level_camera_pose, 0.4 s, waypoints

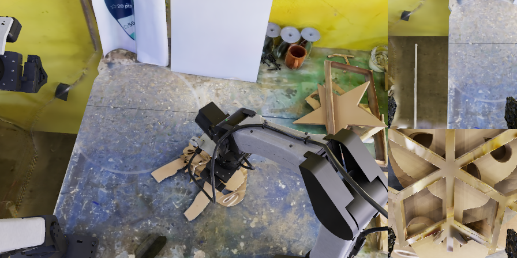R 84 801 303, -1 100 0, 64 0 77, 94. L -344 503 391, 6 86 50, 99 -1 -10, 94. Camera 834, 0 88 48, 100 0 0
R521700326499600500564500577094 L414626348506586550599499490094

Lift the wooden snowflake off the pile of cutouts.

R521700326500600500564500577054
